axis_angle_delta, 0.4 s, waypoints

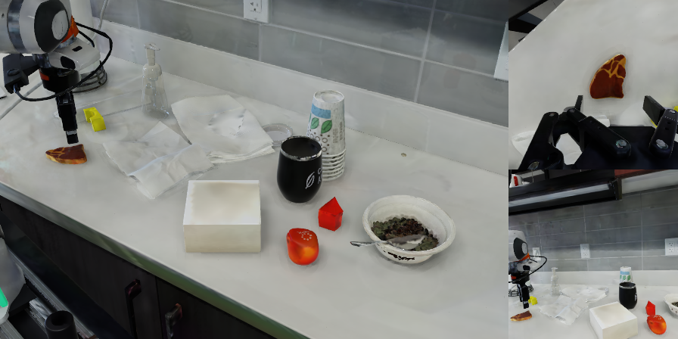R 322 250 58, 0 0 -100, 42 91 0, 84. Camera -157 -792 687, 58 59 -55, 72 -70 1

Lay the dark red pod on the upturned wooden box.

position: 0.1 -0.2 -4.9; rotation: -0.04 -0.06 1.00 1.3; gripper: 8.4
